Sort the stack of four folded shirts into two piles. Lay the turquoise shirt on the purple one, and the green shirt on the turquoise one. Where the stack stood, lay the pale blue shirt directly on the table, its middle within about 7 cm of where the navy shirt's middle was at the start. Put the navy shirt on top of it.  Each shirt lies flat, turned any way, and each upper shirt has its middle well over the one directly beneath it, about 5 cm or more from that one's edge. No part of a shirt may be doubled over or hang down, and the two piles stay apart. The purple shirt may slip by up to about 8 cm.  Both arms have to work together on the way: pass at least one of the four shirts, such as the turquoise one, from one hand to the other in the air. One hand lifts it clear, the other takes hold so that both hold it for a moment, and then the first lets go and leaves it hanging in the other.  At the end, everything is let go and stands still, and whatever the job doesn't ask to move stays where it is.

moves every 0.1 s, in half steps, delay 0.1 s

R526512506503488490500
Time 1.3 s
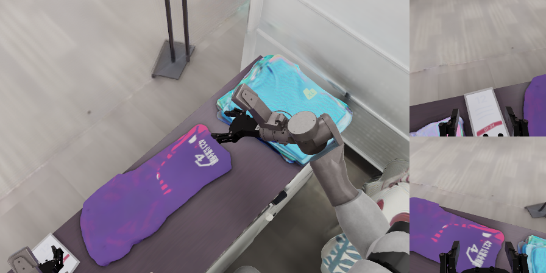C564 R505739375428558537547502588070e597728290 L388771293450557565580503560071e474732188

R551526514508476481500
R570532525511472475500
R571534521509472474500
R570532522510472472494
R567532520510472472494
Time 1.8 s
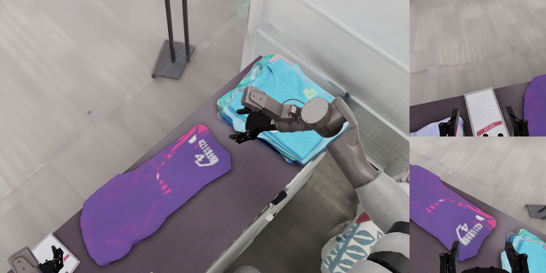C564 R518745378431568525524489596069e610719298 L388771293450557565580503560071e474732188

R566532521510472472494
R564532520509470474500
R563532519509470474500
R564532517511472475500e537432536
R562530516511472475500e536428538
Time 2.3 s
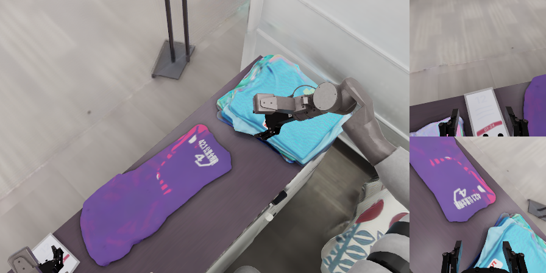C564 R533752383442580515494477597063e619706308 L388771293450557565580503560071e474732188

R567534517509470471500
R565534516507470472494
R564530517509472474494
R561528517511472475495e513436532
R562530516509470474500e509430533
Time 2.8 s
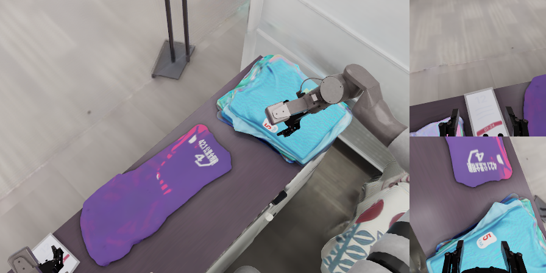C564 R548759387458590510463473589057e624692316 L388771293450557565580503560071e474732188

R570532517509470471500
R567532517509472474500
R538516511506484487500
R531512510505488488495e498466514
R537516512506484487495e496464517
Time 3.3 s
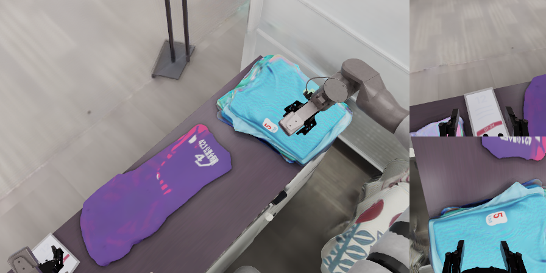C564 R561766391473596509439476576055e625682321 L388771293450557565580503560071e474732188

R542518509506484484500
R532514506503488487500
R522510505502490491500
R518506507502492494500
R515504507502494494500
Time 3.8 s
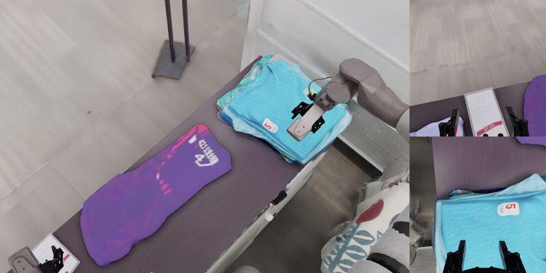C564 R569769392482598510429480567052e624677324 L388771293450557565580503560071e474732188

R513504506502494494500
R512504505504494495500
R512504505503494497500
R513506503501494496500
R510504503
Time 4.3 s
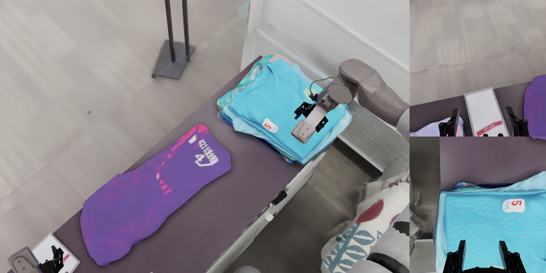C564 R572770394486598511424482563052e624676324 L388771293450557565580503560071e474732188

hold
hold
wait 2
R526514506
R553526511
R555526509500504497500
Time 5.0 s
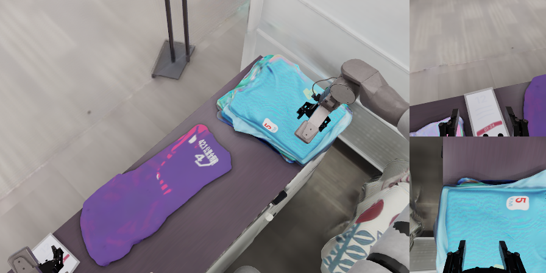C564 R575772395486598511424482562052e624676324 L388771293450557565580503560071e474732188

R548522509
R539520509
R540522505
R532518506
R520512504
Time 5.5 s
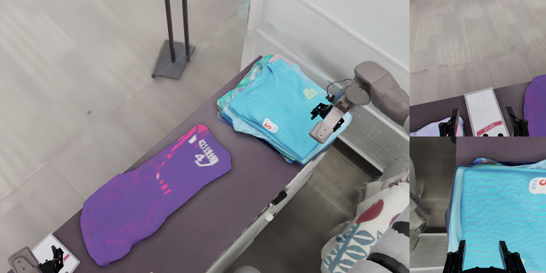C564 R587777397487598511424483563052e624677323 L388771293450557565580503560071e474732188

R514510502500504500500
R513508503
R514508502
R512508502
R512508502
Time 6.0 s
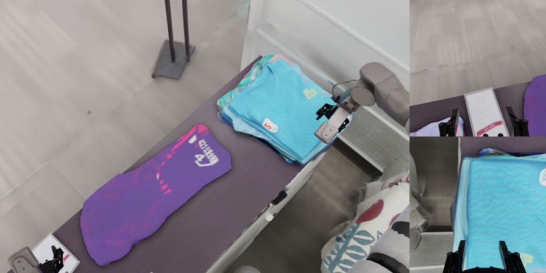C564 R591779398487599512425483564052e624679323 L388771293450557565580503560071e474732188

R510508501
R510508501
R507506501
R502502501
hold
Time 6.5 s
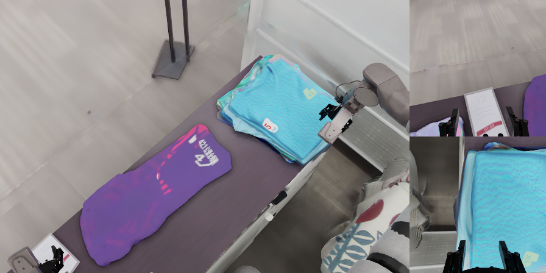C564 R593781399487599512425483564052e624680323 L388771293450557565580503560071e474732188

hold
R500504497
R500504497
hold
hold
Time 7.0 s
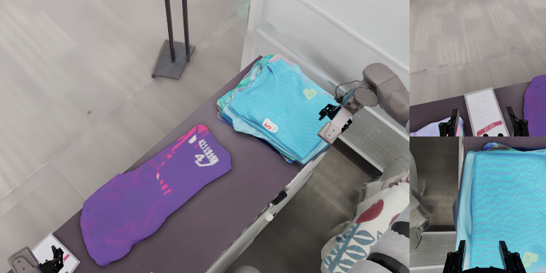C564 R593781399487598512425483564052e624681323 L388771293450557565580503560071e474732188

hold
R498520496500502500500
R498540493500506500500
R495544493
R493538499
R493524502
R493516502
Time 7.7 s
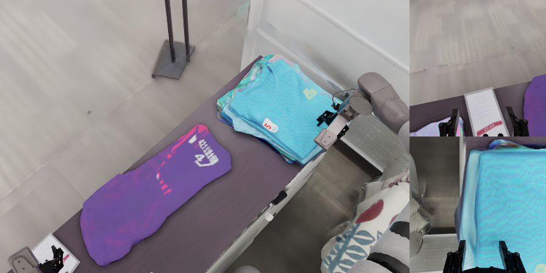C564 R593789397488599512427483566051e622687322 L388771293450557565580503560071e474732188

R497510503500500503478
R497508500499500502478
R499508502500500500460
R496510502500500500468
R497508500500502500482
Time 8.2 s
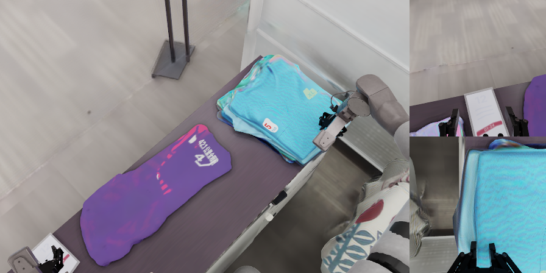C564 R593792398488599511427483566014e621689322 L388771293450557565580503560071e474732188

R497502500502502501491
R492468506508500509491
R487432510514500517491
R493416518520500517491
R500450506512498507491
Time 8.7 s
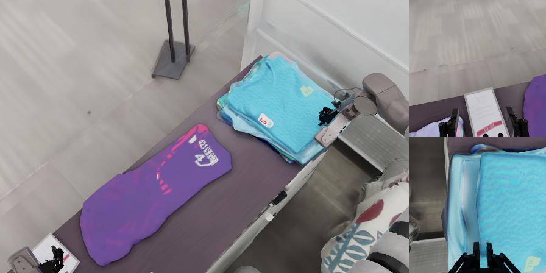C564 R589783400478595520430470565010e625683320 L388771293450557565580503560071e474732188

R495450503512496510491
R477430518520498522491
R474420525524500528491
R468424528524502531491
R460420535527502530491
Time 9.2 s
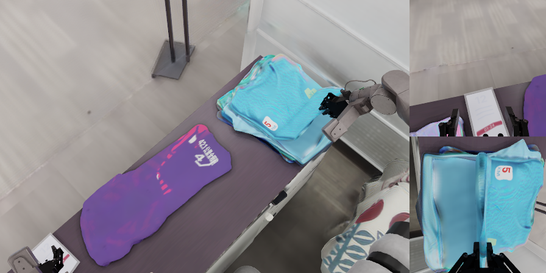C564 R584766405462586535436448557010e633679312 L388771293450557565580503560071e474732188

R457418539525502529491
R454418542525500529491
R447414547528500529491
R447412547525500529491
R445408550525500529491
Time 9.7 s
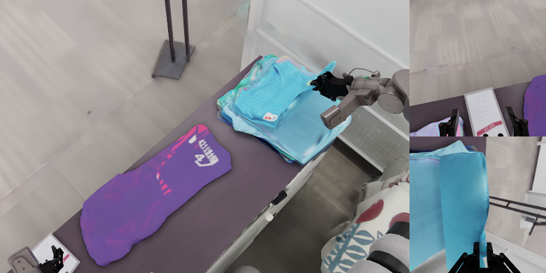C564 R573746415442563552453422542010e634684307 L388771293450557565580503560071e474732188

R445406550525500529491
R445406550525500526491
R446402552523500525491
R445402550523500525491
R444400552523500525491
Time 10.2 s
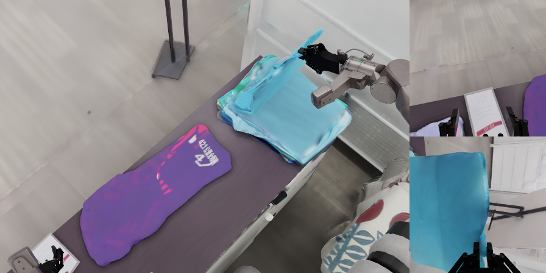C564 R560723428430535563474406524010e631686312 L388771293450557565580503560071e474732188

R447406547520500522491
R450406547520500520491
R471440528514500512491
R489474509505500504491
R500494503
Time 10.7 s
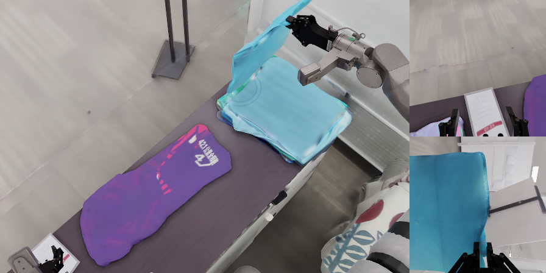C564 R549705437427515566489401510010e626684319 L388771293450557565580503560071e474732188

R500494503
R499494502
R499492502
R499492502
R499494502
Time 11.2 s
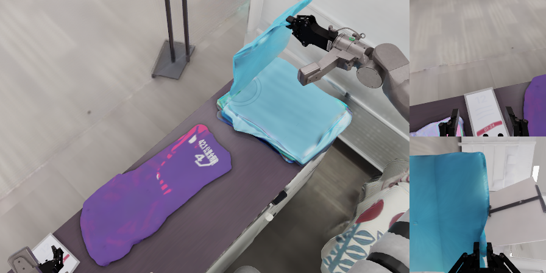C564 R549706437427515566489401510010e626684319 L388771293450557565580503560071e474732188

R499496502
hold
hold
hold
R472502490
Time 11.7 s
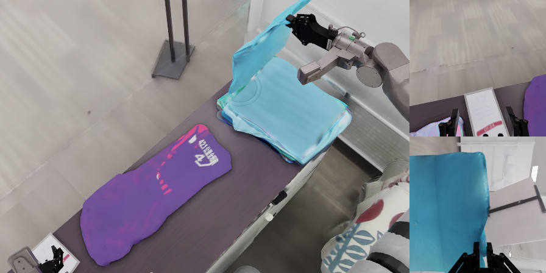C564 R549705437427514566489401510010e626684319 L388771293450557565580503560071e474732188

R443502481
R429504472
R431506473
R429506472
R429504472
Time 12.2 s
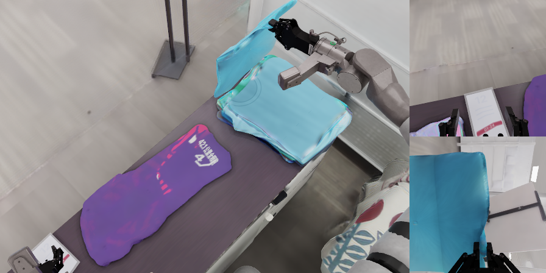C564 R536705433427515567489401510010e624684320 L388771293450557565580503560071e474732188

R428502474
R428502474
R430502475
R430502475502500501491
R428500474
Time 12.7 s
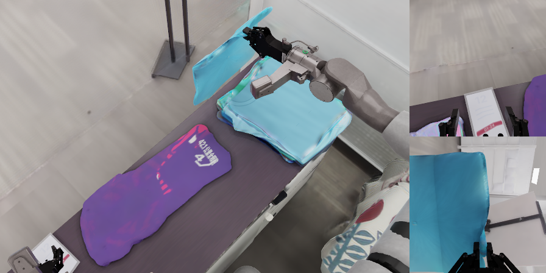C564 R519707427428515567489401510010e620688323 L388771293450557565580503560071e474732188

R427498472
R428498474
R427498472
R427500472
R425498474
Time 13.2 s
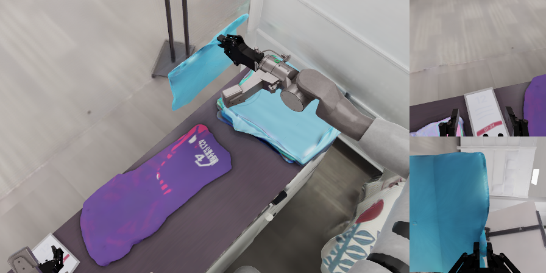C564 R502708421428515568489401509010e612696325 L388771293450557565580503560071e474732188

R425498474
R428498474
R428500474
R427500472
R428500474
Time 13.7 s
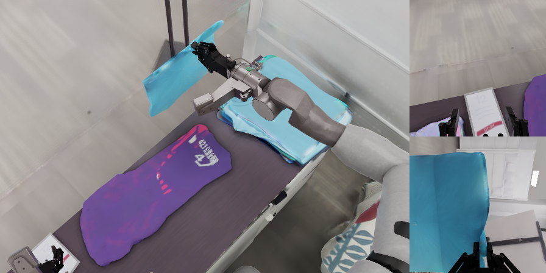C564 R485708416428514568489401509010e601703327 L388771293450557565580503560071e474732188

R428500474
R427500475
R427502472499500502491
R428500474
R427502472
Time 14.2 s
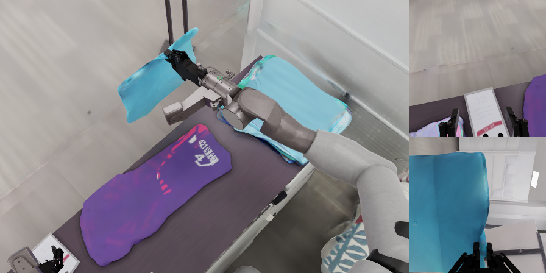C564 R468709410428514568489401510010e587708328 L388771293450557565580503560071e474732188

R428500474
R427502472
R427500472
R429502472
R429502469
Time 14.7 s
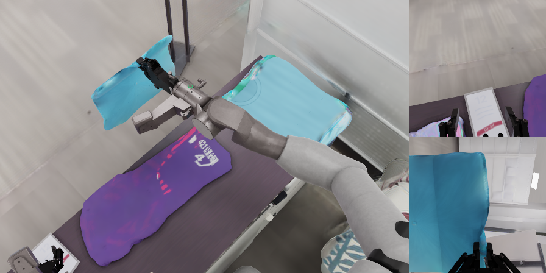C564 R451710404428514568490401510010e572711327 L388771293450557565580503560071e474732188

R429506467
R431506463
R447514451
R462522439
R472526443
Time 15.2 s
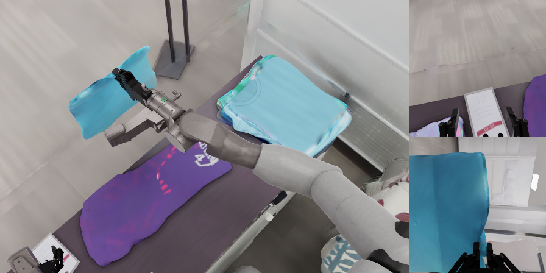C564 R437712396428514568490401510010e561712324 L388771293450557565580503560071e474732188

R504530446498500499491
R532530449
R544536451
R547538453497498495491
R547536450495498493491
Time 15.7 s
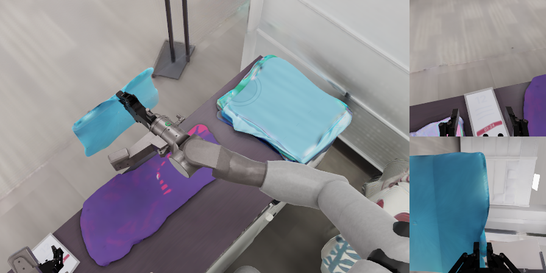C564 R441719383429515568490401511010e567717320 L388771293450557565580503560071e474732188

R545532452495500493491
R547534450495500493491
R546534448494498492491
R547536450494498492491
R545534452494498492491
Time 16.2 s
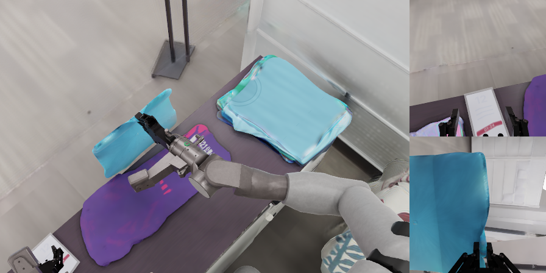C564 R453727372430523568484403516010e580719317 L388771293450557565580503560071e474732188

R545538452492498491491
R544536454492498491491
R545538452491500489491
R547540450491500489491
R543540452491498489491
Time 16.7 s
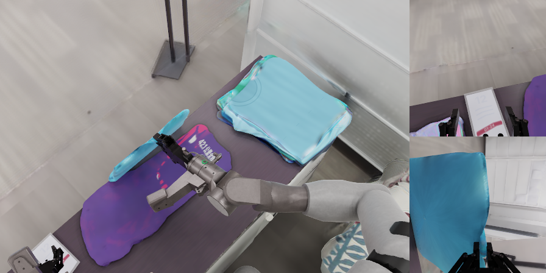C564 R465735361432533565477406523010e591719315 L388771293450557565580503560071e474732188

R544542454492498488491
R547540453492498488491
R544542454489498488491
R543544455489500488491
R544546454489500488491
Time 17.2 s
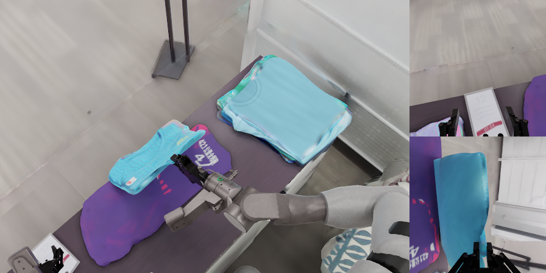C564 R476745351435545562468410531010e600717313 L388771293450557565580503560071e474732188

R544544454489498488491
R542548457487498487491
R542554457484500484491
R540552458486500486491
R534556463484498484491
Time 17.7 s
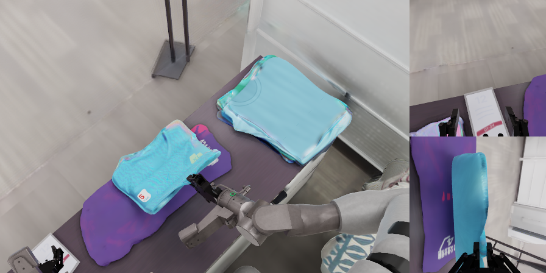C564 R487756341441558557458418540010e606715310 L388771293450557565580503560071e474732188

R532566464483498480491
R529562469484500482491e503510484
R523566475483500483491e497514482
R518570479483500483491
R517568483483500483491
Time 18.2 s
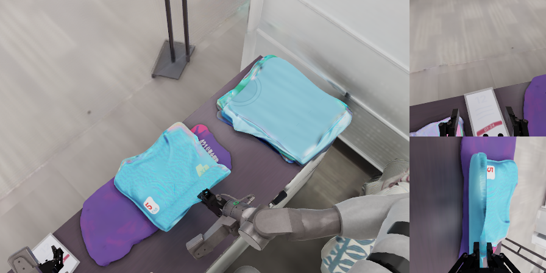C564 R494772334451574547446433551010e606716308 L388771293450557565580503560071e474732188

R509564486484500484491
R503558490487500487491
R501548493491500489491
R501540493492498491491
R501532493492498494491
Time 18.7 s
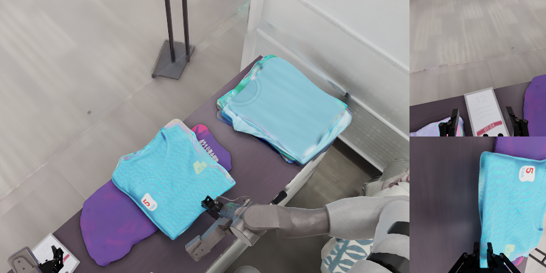C564 R496786332461584538439446558010e602719308 L388771293450557565580503560071e474732188

R498518493
R498516493497500497491
R500516494495500496491
R500518494495498496491
R498514496
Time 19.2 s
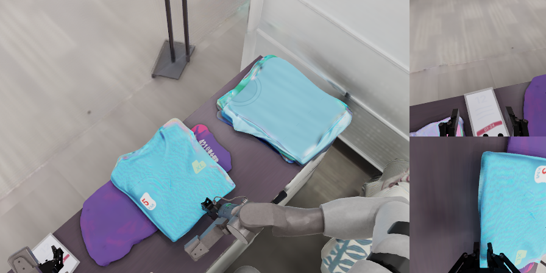C564 R497791331464587535437450560010e600720308 L388771293450557565580503560071e474732188

R498514493497500497491
R499516492
R498516493495500496491
R500510494
R497504497
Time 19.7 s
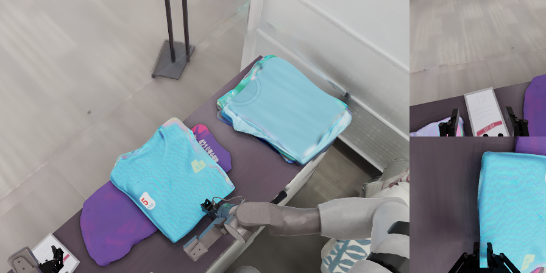C564 R497794331466588533436453561010e599721307 L388771293450557565580503560071e474732188

R498502496
R498502496
R500502494
R500502494
R498502496
R498502496
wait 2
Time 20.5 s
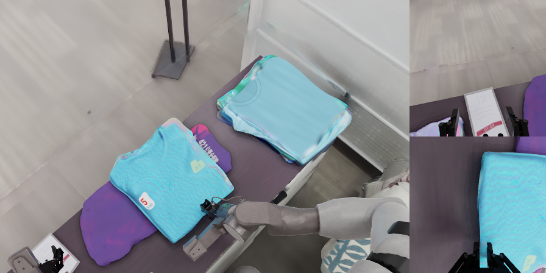C564 R497795331466588532436453561010e598721307 L388771293450557565580503560071e474732188

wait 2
R501498498500500500514
R503498497500500500513
R511484491500500500522
R519474487500500500514
R523452488500500500511
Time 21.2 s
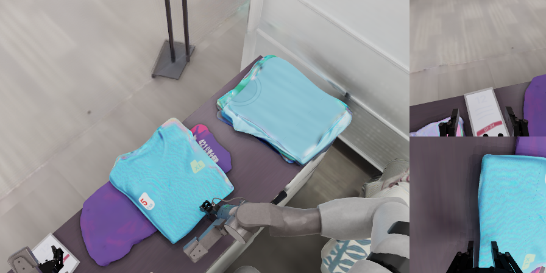C564 R497793329466588532436453561029e600720308 L388771293450557565580503560071e474732188

R526432493
R541426519501500498505
R560430537500500497500
R567450548498502496500
R562466547498502496500
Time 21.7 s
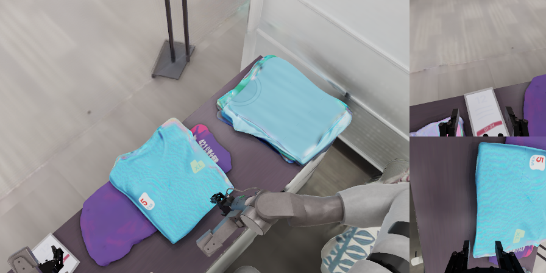C564 R507777331467590530435456562039e609711313 L388771293450557565580503560071e474732188

R555474543498502496500
R555474543498502496505
R556474545498502496505
R555476543
R556478545500500494500
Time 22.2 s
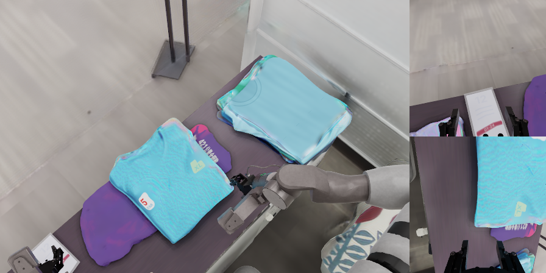C564 R521771341470591527435460564043e620697317 L388771293450557565580503560071e474732188

R561480543498500493500
R556480545500502494500
R561486543498502493500
R565490544497502495500
R562494541498500493500
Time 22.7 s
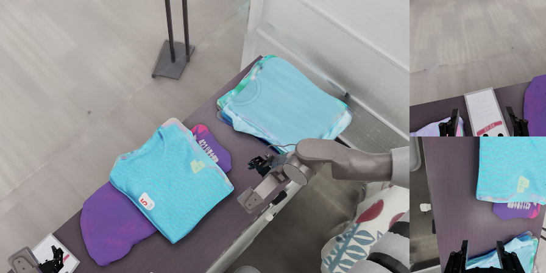C564 R534765351473593525434463566044e627681319 L388771293450557565580503560071e474732188

R566502537498502493505
R564502538497504495505
R562502539495504496500
R559504542497504497500
R562508541498504496500
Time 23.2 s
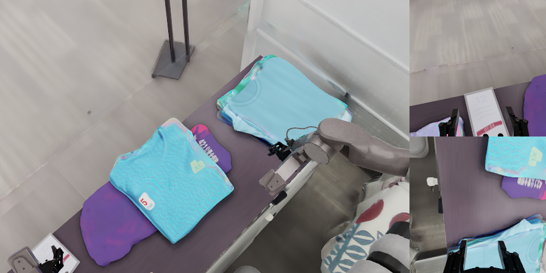C564 R549765361477595522432468567048e633680311 L388771293450557565580503560071e474732188

R559508539498502496500
R559512539495502496500
R562516541495504496500
R557516538498504496500
R557520535498504496500
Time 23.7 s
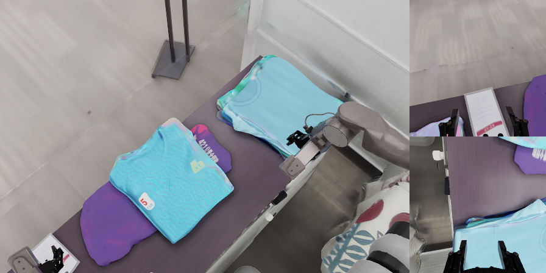C564 R563768370481596519432473568048e635682307 L388771293450557565580503560071e474732188

R559524536497502497500
R556522536497502497500
R554522538498502496500
R554524538498502496500
R551524535495502496500
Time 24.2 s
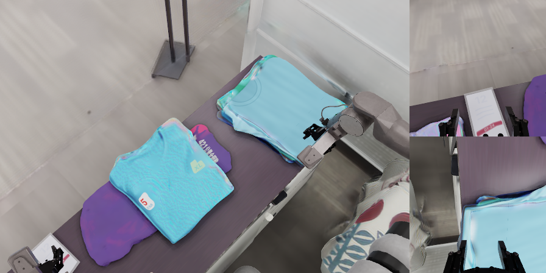C564 R578775379484597517432477569048e635681308 L388771293450557565580503560071e474732188

R550522534e490482528
R549520535498502496500
R546520526498502493500
R533514523
R516506516
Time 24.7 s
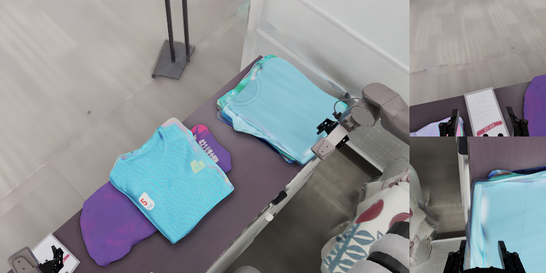C564 R590781386487598514432481571048e632678314 L388771293450557565580503560071e474732188

R514504514
R514506514498500499500
R515506513
R511502512
R509502511
